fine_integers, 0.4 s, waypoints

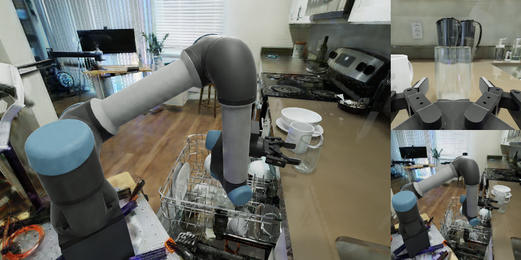R 606 -205 59, 62 -78 -1, -78 -62 0, 85. Camera 32 -425 435, 51 71 -49, 81 -58 1
60627,-20464,5897,16922,-8154,16790,8486

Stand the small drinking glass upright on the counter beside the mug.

57146,-15893,10333,16897,-8153,16820,8478
